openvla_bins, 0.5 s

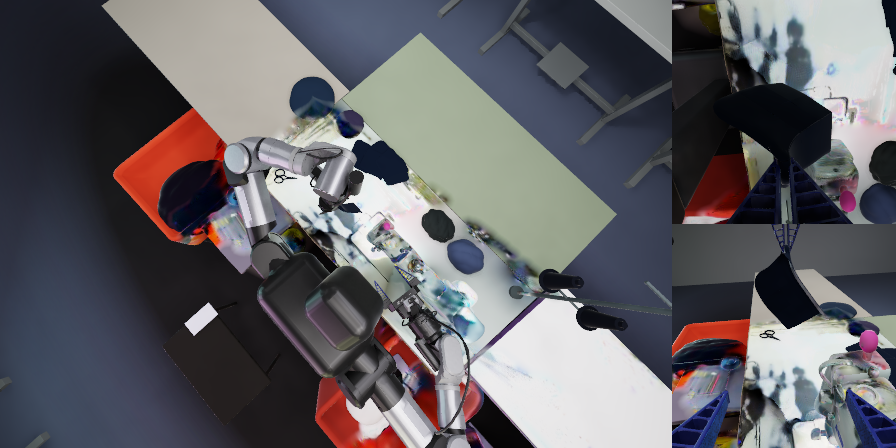R 175 178 1002, -58 -77 26, 81 -58 11, 87. L 5 -70 971, -1 15 99, 75 -65 11, 9. Camera 1334, 0 -15 -99

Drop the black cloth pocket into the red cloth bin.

91 62 134 134 123 120 216 124 131 119 127 129 127 0
